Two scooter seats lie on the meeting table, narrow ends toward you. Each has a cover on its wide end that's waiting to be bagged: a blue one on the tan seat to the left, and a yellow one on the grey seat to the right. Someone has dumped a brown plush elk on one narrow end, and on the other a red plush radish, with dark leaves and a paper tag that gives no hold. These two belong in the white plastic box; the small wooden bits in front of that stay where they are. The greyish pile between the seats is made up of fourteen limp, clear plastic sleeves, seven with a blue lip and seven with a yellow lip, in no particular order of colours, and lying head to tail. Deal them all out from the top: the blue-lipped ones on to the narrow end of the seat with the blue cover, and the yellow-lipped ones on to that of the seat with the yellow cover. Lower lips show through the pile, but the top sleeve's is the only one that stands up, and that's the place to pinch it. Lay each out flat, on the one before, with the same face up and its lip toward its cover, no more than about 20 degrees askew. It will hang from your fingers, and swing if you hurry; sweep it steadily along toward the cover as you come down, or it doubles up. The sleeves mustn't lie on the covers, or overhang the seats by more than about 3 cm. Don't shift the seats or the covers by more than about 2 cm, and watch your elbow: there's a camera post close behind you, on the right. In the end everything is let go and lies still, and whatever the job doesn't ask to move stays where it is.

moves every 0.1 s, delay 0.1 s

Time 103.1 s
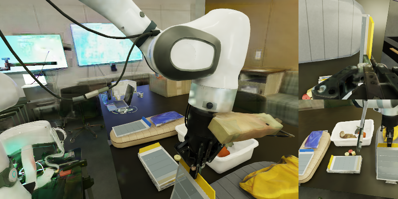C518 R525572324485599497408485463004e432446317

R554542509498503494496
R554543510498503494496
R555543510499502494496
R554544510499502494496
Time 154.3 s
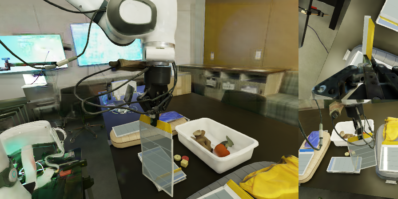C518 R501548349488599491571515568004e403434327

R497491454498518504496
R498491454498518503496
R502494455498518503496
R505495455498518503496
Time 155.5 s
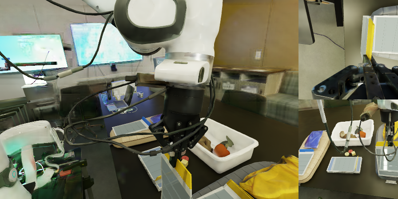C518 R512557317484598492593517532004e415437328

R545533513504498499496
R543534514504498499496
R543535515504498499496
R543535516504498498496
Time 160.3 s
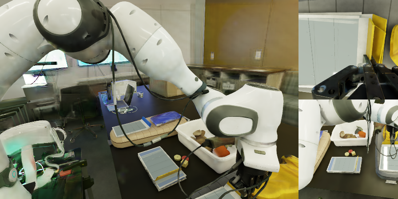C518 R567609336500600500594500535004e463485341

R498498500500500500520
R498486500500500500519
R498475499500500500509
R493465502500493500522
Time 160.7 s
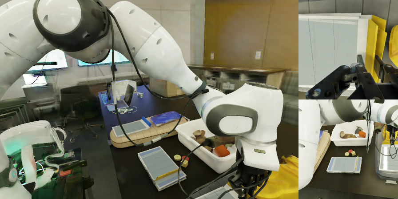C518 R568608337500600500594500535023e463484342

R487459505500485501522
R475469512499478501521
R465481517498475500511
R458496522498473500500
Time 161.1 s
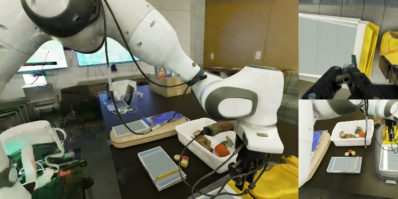C518 R566598340500600502588499548044e459477342

R456505524498472499500
R458509524498471498500
R460509522498471497500
R461508522498471497500
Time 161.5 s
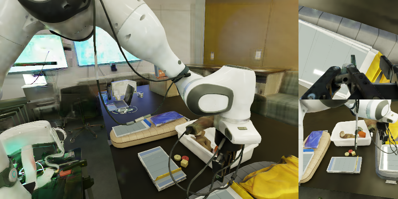C518 R553599349497600502572501570045e455469344

R462507522498472496500
R463506522498472496500
R464506523498471496500
R464506523499471496500
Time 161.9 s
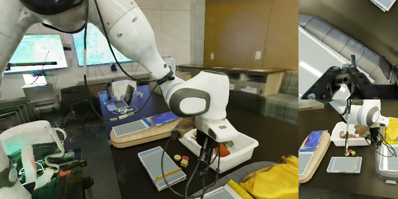C518 R542602358496600501550501587045e451465346

R465506523499471496500
R466506523499471496500
R467505523499471496500
R467507523500471496500
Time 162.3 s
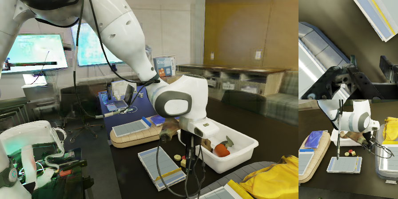C518 R530605367496600501523500597045e447461347

R468509524500471496500
R470514522500471496500
R473518521500471495500
R484513514500479495500
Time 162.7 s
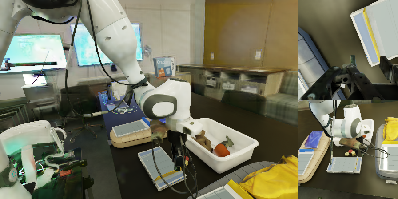C518 R519609375495600500495500600045e445460348

R490518510500481496500
R496522507500482496500
R500526506501482496500
R503522505501487496500
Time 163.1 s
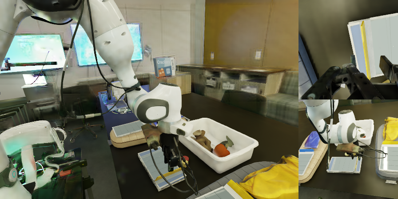C518 R513613378496600499476500597045e445461350

R506522504501491496500
R509519503501493496500
R510518503501494496500
R511517503501495496500
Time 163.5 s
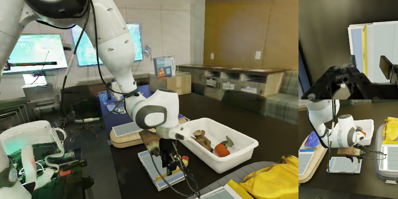C518 R511619379496600499468500595045e448463351

R512516504502496496500
R513516504502496496500
R514516504502496496500
R514516504502496496500
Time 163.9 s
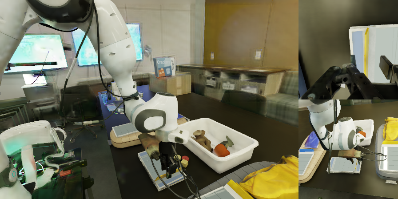C518 R511622378496600499465500594045e449465351

R515513505501497496500
R514510505501497496500
R514507505502498496500
R514506505502498496500
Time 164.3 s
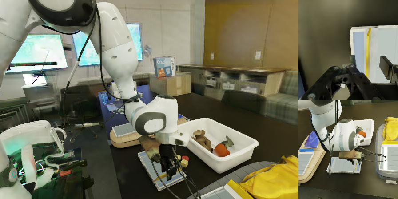C518 R511624378496600498464500593045e450467351

R514506505502498496500
R513506505502498497500
R511506504501499498500
R508505502
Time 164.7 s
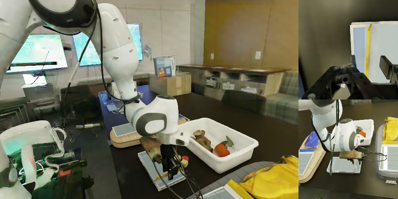C518 R513625379498600499463500593045e451468351

R505503502
R502501501
R499499501
R498498500
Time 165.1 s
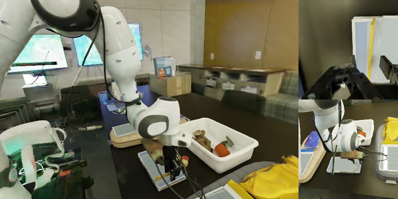C518 R515626379499600500462500593045e452469351

R498498500
R499498500
R499498499
R499498499
R499498499
R499498499
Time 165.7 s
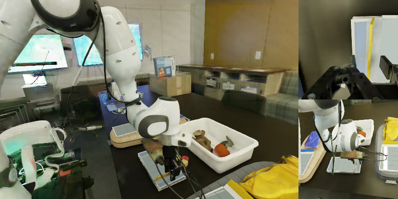C518 R515626380499600500463500593045e452469351

R499498499
R499498499500500500460
R499499499500500500460
R499499499500500500460
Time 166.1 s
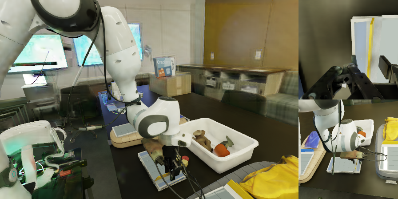C518 R515626380499600500463500593037e452469351

R499500499500500500467
R498499499500500500478
R498499499500500500488
R498492499
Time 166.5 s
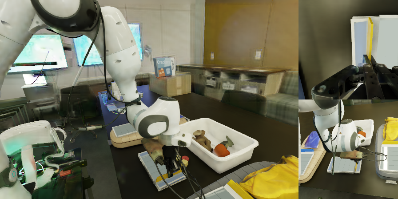C518 R515626380499600500463500593004e452469351

R498486499
R498469499
R497455499
R495440498
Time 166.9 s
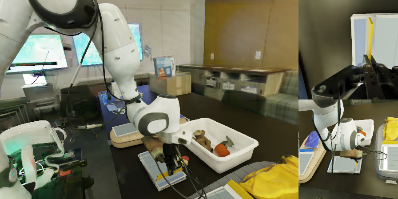C518 R516622380500600500463500593004e450467350

R493429497
R491423497
R490421496
R489425496
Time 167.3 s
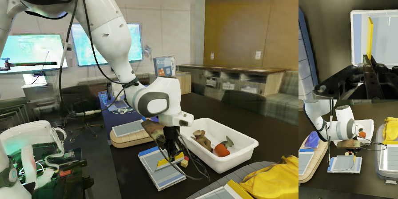C518 R517603380501600500463501593004e442456347

R488430496
R488452497
R488473499
R489490500
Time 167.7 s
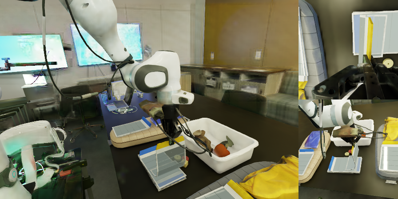C518 R517584379502600499463502593004e431447343

R490499502
R492501502
R494500503
R496499503
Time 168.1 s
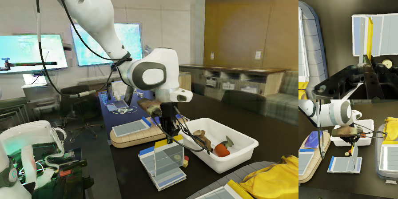C518 R515583379501600499463502593004e429445342

R498498502
R499498501
R500498501
R501498500
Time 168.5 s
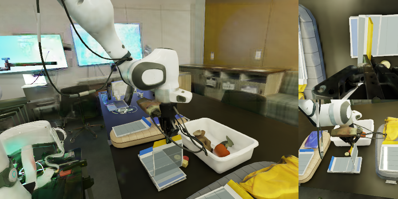C518 R514583379499600500464500593004e429445342

hold
hold
R500491496500494500496
R499482493500489501496
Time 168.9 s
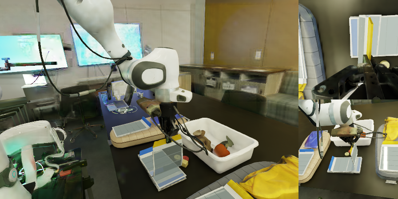C518 R514583379499600500462500593004e429445341

R498470487501482502496
R498460483502478503496
R498454481502475503496
R498452481502474503496
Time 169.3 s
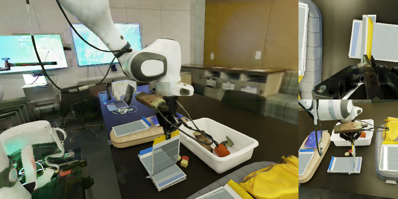C518 R513575376496600501446497584004e425442339

R498453480502474503496
R498455479502473503496
R498459475502473503496
R498462472502473502496
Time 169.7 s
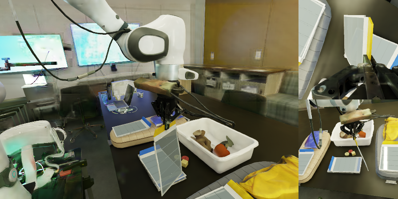C518 R512561369492600501425493566004e417438335

R498468468502474502496
R498472464502474503496
R498478460502474503496
R499483456502474503496
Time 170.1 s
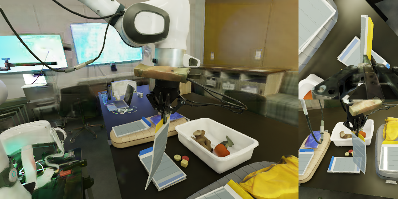C518 R509551359487599500410489541004e411436332

R499488454501474502496
R499492452501474502496
R498494451500474502496
R497496449500474502496
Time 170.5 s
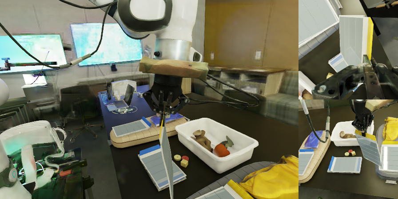C518 R507547346484599500402484515004e408435329

R497498447499474502496
R498499446499473502496
R503504446498473501496
R507508447498473501496
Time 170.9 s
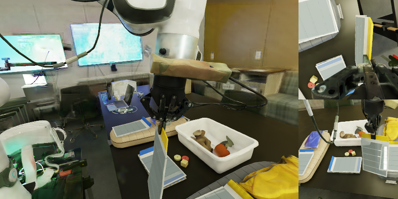C518 R505546333480598498403480487004e407435327

R516518455498480500496
R524526463498486499496
R535535475498492497496
R544540484498495496496
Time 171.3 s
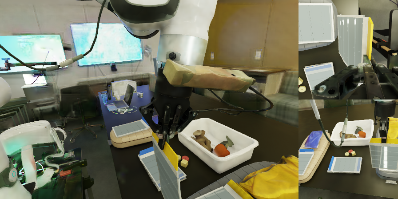C518 R506549321480598496407480468004e410435326

R550542493498498495496
R552541499498499495496
R553541503498499495496
R553540507499500494496
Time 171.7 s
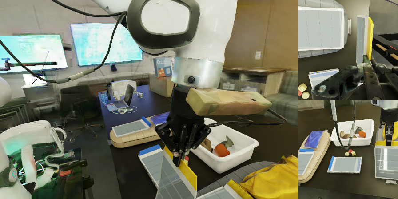C518 R514559320482598496408482466004e420439326

R553540510499500494496
R552540512500500494496
R551540513500501494496
R552541514500501494496
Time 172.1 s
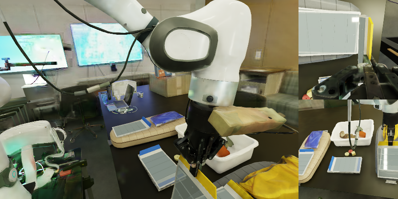C518 R525569322485599496408485464004e430444326

R552541514500502494496
R552542514500502494496
R552543514500502494496
R552544514500502494496
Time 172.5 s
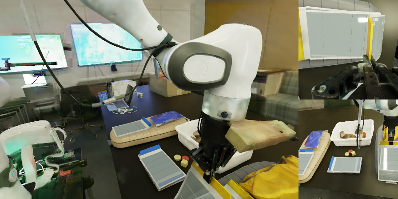C518 R535578326488599498408488463004e440451327

R552544514499503494496
R552545514499503493496
R553545515499503493496
R552545515500503493496
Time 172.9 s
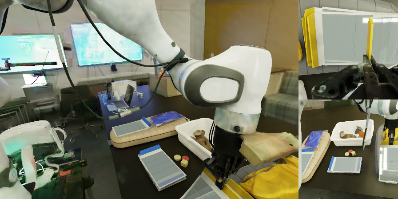C518 R545588329491600499408491463004e449460328

R550543515500503493496
R547540514500503494496
R542536512500503494496
R533528510499503495496
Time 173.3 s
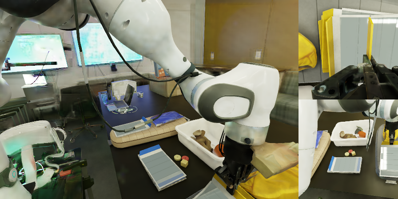C518 R554597333494600500407494463004e456469328

R529525508499503495496
R527523508499503495496
R525522508499503495496
R523522508499503495496
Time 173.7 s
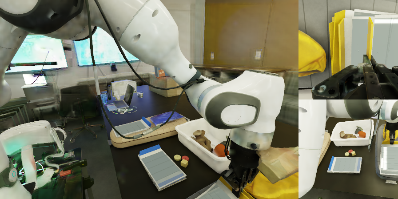C518 R559601334495600500407496463004e460474329

R522522507499503496496
R521522507499503496496
R520521507499503496496
R519521507499503496496
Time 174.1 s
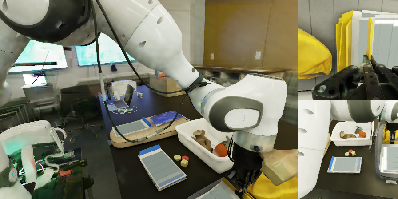C518 R562603335496600501407497463004e461477329

R517519506499503496496
R515517506499503496496
R513516505498503497496
R512515505498503497496
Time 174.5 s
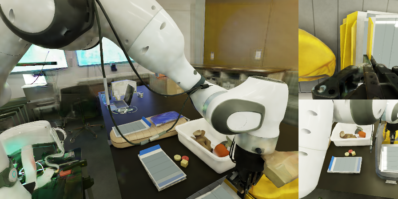C518 R564604335497600501407498463004e462480329

R511514505498503497496
R510514504498502497496
R509513503498502497496
R506510501
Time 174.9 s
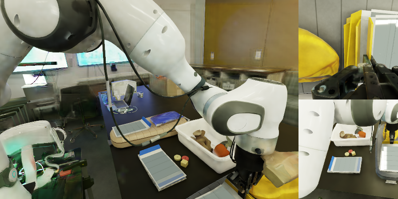C518 R565606337498600501407499465004e463481329

R504505498
R502501497
R500498497
R500497497
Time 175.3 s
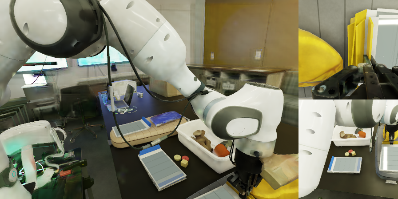C518 R567609337500600500406500466004e464483331

R499498497
R499498497
R498498498
R498498498
